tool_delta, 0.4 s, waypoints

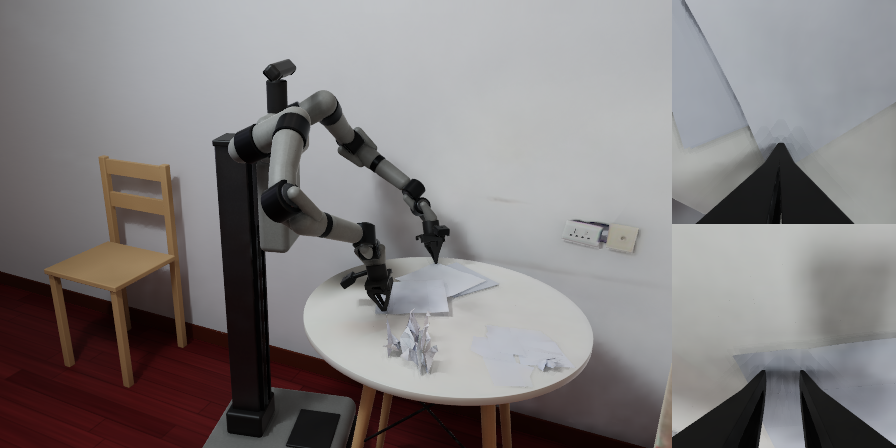R 139 814 1546, 21 98 -3, 22 -2 98, 25. L 337 814 1868, 11 88 -46, -97 1 -22, 0. Base. Camera 828, 0 34 94, 100 0 0

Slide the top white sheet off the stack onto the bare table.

R510476498501500501501 L500500500 B500500500
